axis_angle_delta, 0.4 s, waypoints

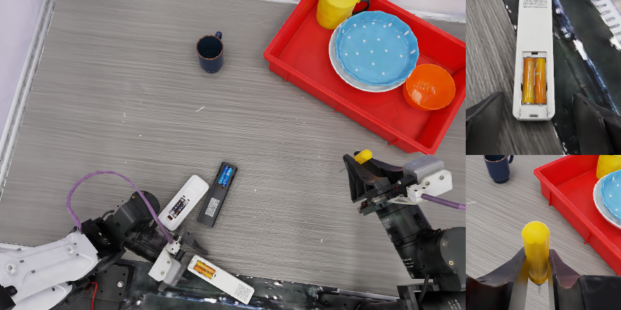R 284 -192 224, 87 48 -13, 49 -87 0, 15. L 54 69 25, -37 -87 -33, -92 38 5, 63. Camera 145 1 756, 22 2 -98, 13 -99 0

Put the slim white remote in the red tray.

right gripper: 0.0
left position: 0.4 -0.4 -1.1; rotation: -0.43 -0.90 0.06 2.3
